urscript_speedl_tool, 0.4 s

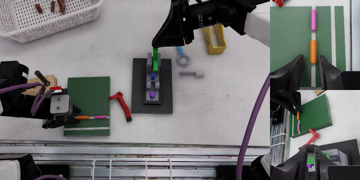R 49 500 324, -96 26 -9, 6 51 86, 11. L -170 645 170, 85 53 3, 3 0 -100, 27. Camera 690, -1 93 36, 100 1 0

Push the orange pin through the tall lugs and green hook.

speedl(in_tool([0.002, 0.001, 0.007, 0.00, -0.01, 0.00]), a=5) # right
rq_move(255) # right
speedl(in_tool([0.000, 0.000, 0.000, 0.00, 0.00, 0.00]), a=5) # left
rq_move(177) # left
